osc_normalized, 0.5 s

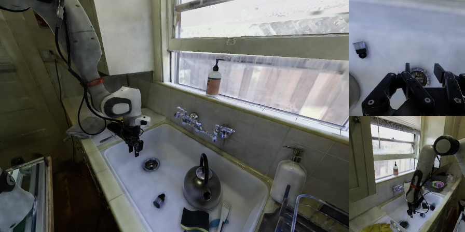R 420 71 0, -14 -10 -99, -15 99 -8, 52. Camera 236 -464 501, 58 67 -46, 76 -65 2

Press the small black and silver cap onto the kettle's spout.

[0.063, -0.436, -0.141, -0.002, 0.109, 0.099, -0.18]
